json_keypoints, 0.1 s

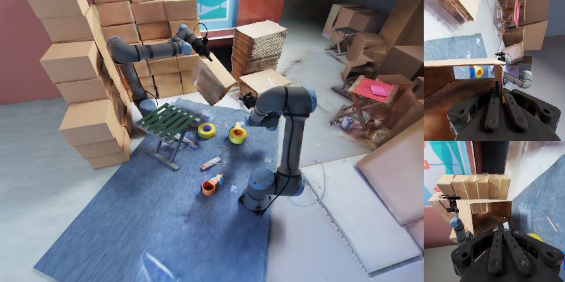R 460 -20 263, 0 99 -17, 0 -17 -99, 0. L 450 258 462, -1 -88 -48, 1 -48 88, 3. Camera -573 -646 1034, 53 46 -71, 66 -75 0
{"right": {"points": [460.3, -137.8, 283.1, 460.1, -17.9, 272.5, 460.1, -21.3, 252.5]}, "left": {"points": [450.3, 363.8, 519.8, 449.7, 252.9, 472.4, 449.6, 264.1, 452.0]}}

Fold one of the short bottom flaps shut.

{"right": {"points": [460.5, -137.8, 283.0, 460.2, -17.9, 272.3, 460.1, -21.3, 252.5]}, "left": {"points": [451.7, 360.0, 580.9, 451.2, 250.0, 531.9, 451.1, 259.7, 514.4]}}
